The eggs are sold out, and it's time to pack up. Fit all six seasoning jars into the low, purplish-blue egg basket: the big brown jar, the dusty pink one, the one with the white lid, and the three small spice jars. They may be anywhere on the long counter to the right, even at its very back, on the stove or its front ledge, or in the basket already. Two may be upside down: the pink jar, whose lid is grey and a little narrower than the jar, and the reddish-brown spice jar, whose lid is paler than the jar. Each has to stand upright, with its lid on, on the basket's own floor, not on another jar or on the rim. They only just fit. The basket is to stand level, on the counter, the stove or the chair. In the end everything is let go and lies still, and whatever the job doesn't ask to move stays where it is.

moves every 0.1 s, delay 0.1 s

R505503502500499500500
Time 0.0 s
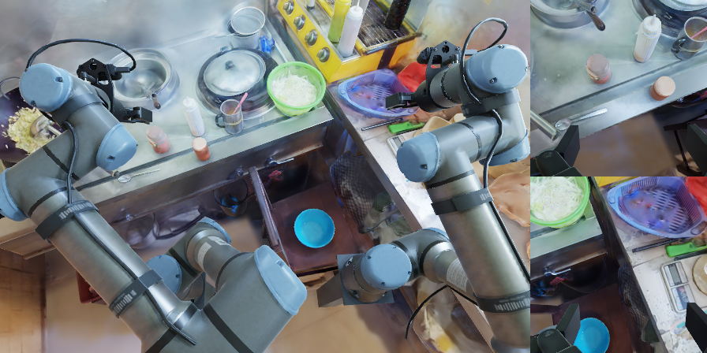C563 R589658381497587549600501504087 L408662372499589546600500503087

R510507505499498499500
R524517512497494498500
R533524517495492496500
R547533522493486495500
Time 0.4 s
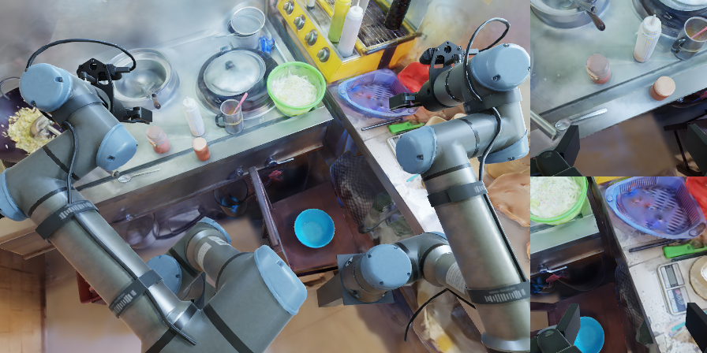C563 R595661384497588547600499508087 L408662372499589546600500503087

R552537525492483493500
R558539527490479492500
R557538528489478491500
R558538528488476491500
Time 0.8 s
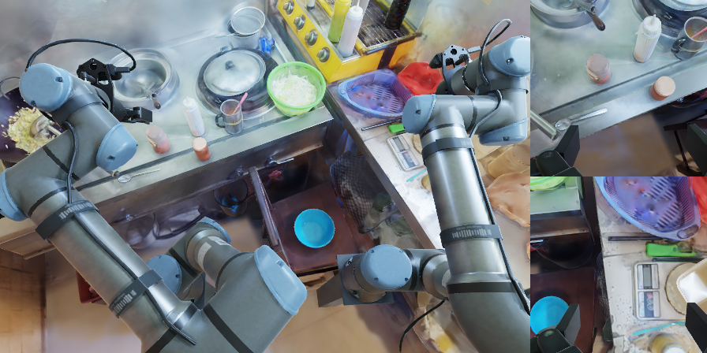C563 R613674393496593537595492530087 L408662372499589546600500503087

R557539528487474490500
R558539527487473490500
R558539527487473490500
R559539527487474490500
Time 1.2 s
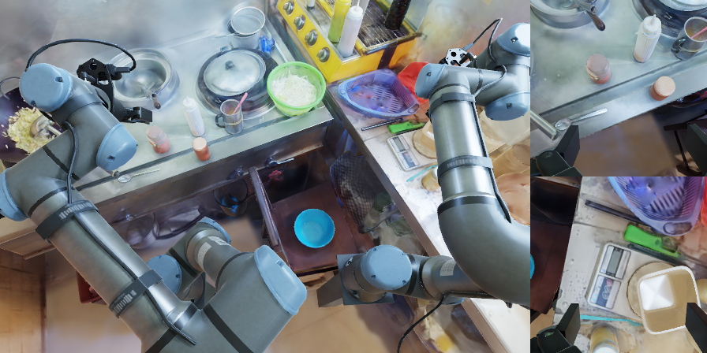C563 R634688403498598520579489561087 L408662372499589546600500503087

R558539527487474490500
R558539527487475490500
R558539527488476490500
R558539528489478491500
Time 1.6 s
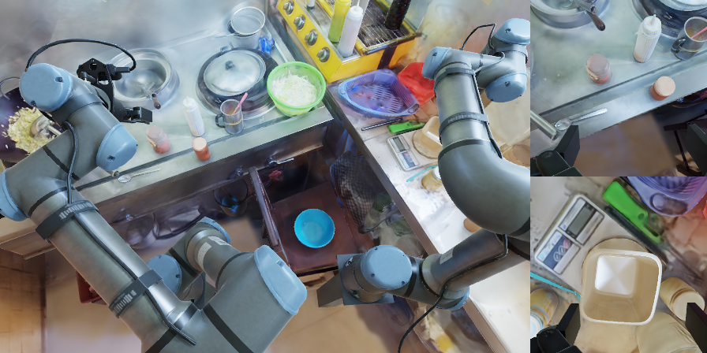C563 R655703414507600505553492584087 L408662372499589546600500503087

R559539528490479492500
R553535525492484494500
R546531522494487495500
R531521515496492497500
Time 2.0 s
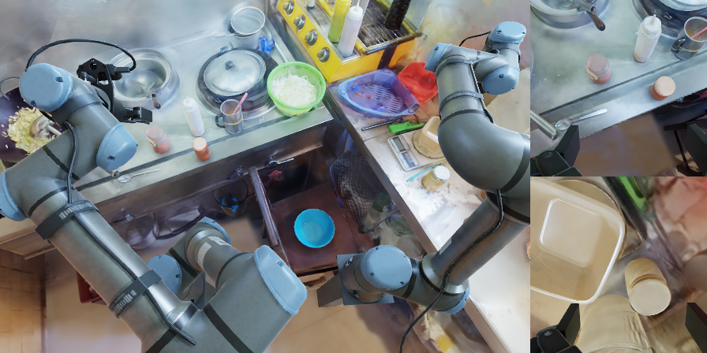C563 R676717424517598496530499596087 L408662372499589546600500503087

R522515510498495498500
R510506504
R505503502
hold
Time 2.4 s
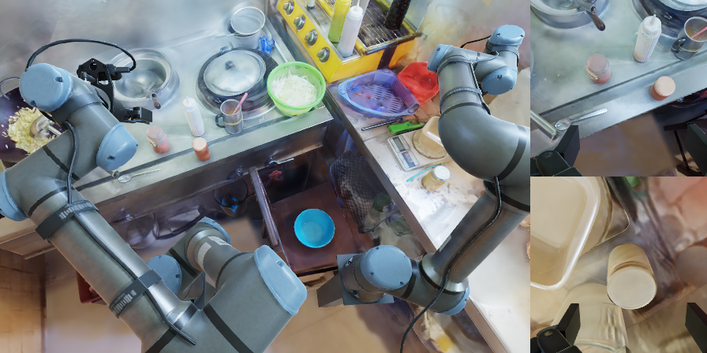C563 R682721427519598495525500597087 L408662372499589546600500503087

hold
hold
R501506500500500500474
R502510500500500500474
R504516500500500500476
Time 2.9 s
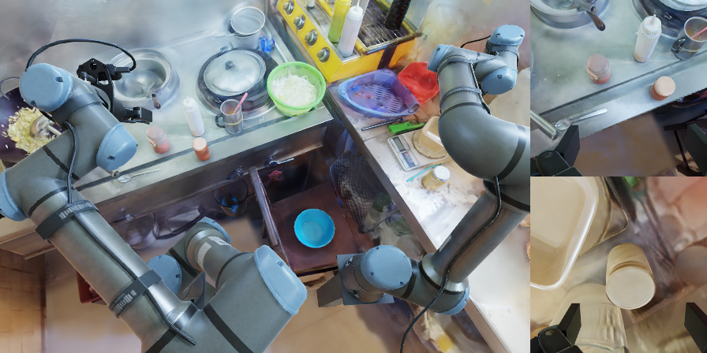C563 R682722427519598495525500597070 L408662372499589546600500503087

R504518499499500500491
R504517499
R503514499
R502512499
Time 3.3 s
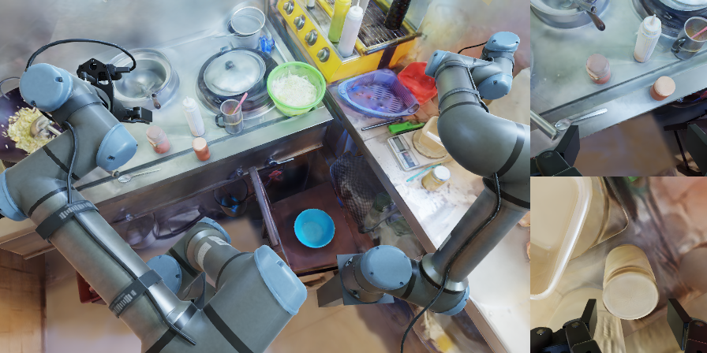C563 R683727427519598495525500597062 L408662372499589546600500503087

R502512499
R502512499
R503513499
R502514498
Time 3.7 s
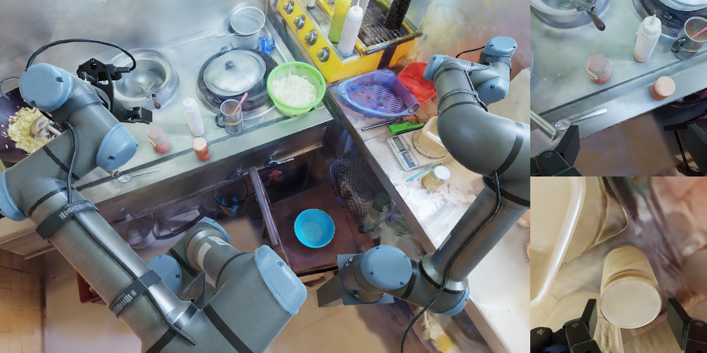C563 R684731427519598495525500597062 L408662372499589546600500503087

R502515498
R501510498
R501505499
hold
